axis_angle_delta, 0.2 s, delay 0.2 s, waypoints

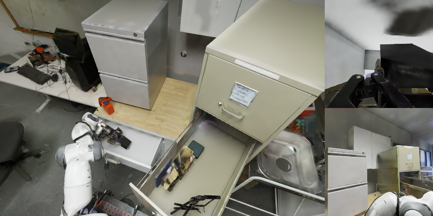R 548 188 -68, -5 -90 -42, 100 -3 -4, 53. Camera 96 -345 1110, 58 25 -77, 40 -92 0

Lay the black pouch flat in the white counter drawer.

position: 0.9 0.4 -1.4; rotation: -0.56 -0.77 0.31 2.5; gripper: 1.3
